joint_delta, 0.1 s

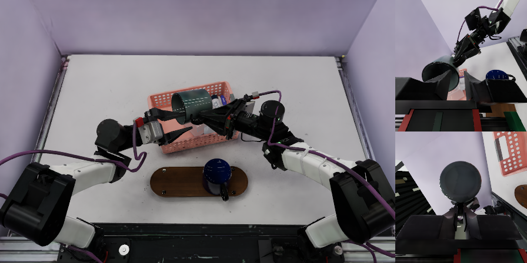R joints 25 84 41 37 -37 108, 304 -10 256, 45 89 -7, -35 10 -93, 13. L joints -24 83 31 69 51 11, 290 39 248, 24 -96 18, -86 -29 -42, 33. Camera -167 0 952, 52 1 -86, 0 -100 -1

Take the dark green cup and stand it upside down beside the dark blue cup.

R485495500499486485487 L569420454484561462501
